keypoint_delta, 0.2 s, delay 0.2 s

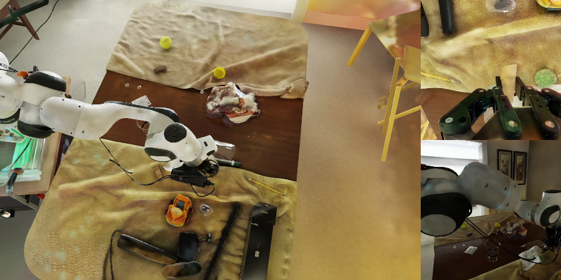R -6 1157 445, 30 95 -2, -90 29 33, 27. Camera 1252, 0 89 46, 100 0 0

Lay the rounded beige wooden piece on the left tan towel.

R491496503474509511522493494
